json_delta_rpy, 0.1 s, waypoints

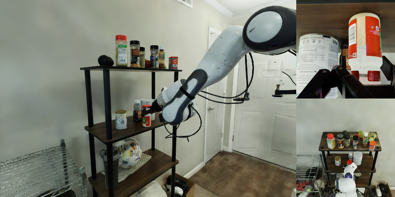R 774 0 74, 82 0 -57, 0 100 0, 58. Camera 122 549 308, 75 -65 -16, -65 -76 0

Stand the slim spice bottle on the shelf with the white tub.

{"arm": {"position": {"x": -1.1, "y": 1.8, "z": -0.6}, "rotation": {"roll": 0.3, "pitch": 0.8, "yaw": 0.3}, "grip": 0.85}}
